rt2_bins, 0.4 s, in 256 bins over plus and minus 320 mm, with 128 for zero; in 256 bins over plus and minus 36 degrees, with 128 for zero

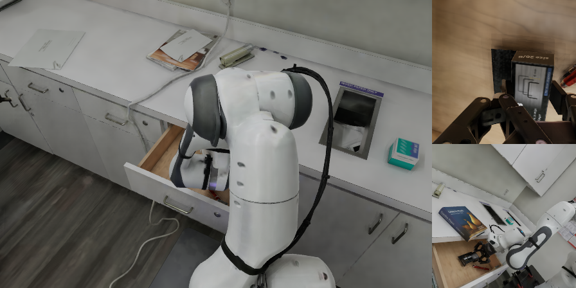R 436 313 -115, 27 22 -94, -96 -7 -29, 46. Camera -200 2 860, 59 27 -76, 42 -91 1

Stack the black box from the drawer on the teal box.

0 121 120 153 128 128 128 239
